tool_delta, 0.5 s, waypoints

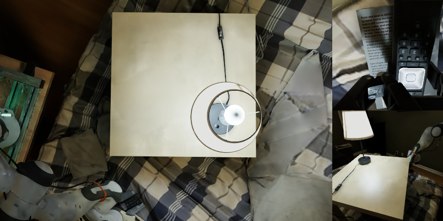R -200 1842 -355, 6 100 4, -48 0 88, 49. Camera 1895, 0 100 6, 100 0 0

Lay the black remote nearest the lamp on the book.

R497497507500498498460
